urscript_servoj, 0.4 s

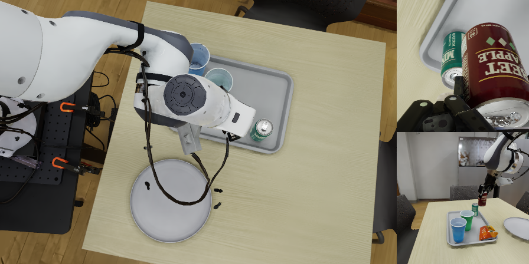R joints -8 24 12 -121 12 166 -31, 668 51 213, 36 15 -92, -36 93 1, 58. Camera 575 -156 985, -1 20 -98, 100 7 1
servoj([-0.1335, 0.4108, 0.2024, -2.1184, 0.2016, 2.9004, -0.5419])
rq_move(85)

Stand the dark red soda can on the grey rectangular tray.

servoj([0.1215, 0.6296, 0.0943, -1.6907, 0.0575, 2.6911, -0.3054])
rq_move(201)
